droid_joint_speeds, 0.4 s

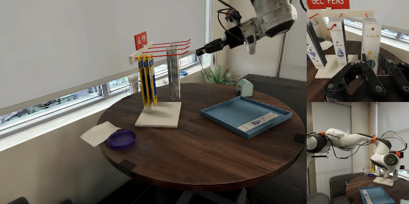R joints -8 16 -12 -99 87 130 75, 776 -109 225, 78 52 -34, 55 -84 -1, 32. Camera 302 626 386, 67 -63 -39, -71 -70 -9

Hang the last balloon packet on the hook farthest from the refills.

[0.01, 0.03, 0.00, 0.02, 0.01, 0.01, 0.00, 1.00]
